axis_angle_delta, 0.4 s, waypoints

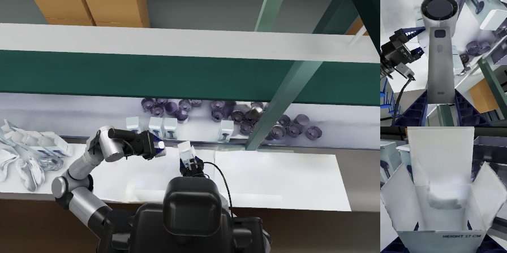R 403 5 136, 87 41 -26, 43 -90 0, 68. L 368 120 374, 31 -50 -81, 94 26 20, 35. Camera -16 -16 1304, 47 1 -89, 4 -100 1

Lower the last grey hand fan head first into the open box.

right gripper: 6.5
left position: 0.5 -5.6 3.4; rotation: -0.70 0.44 0.57 13.0; gripper: 0.0
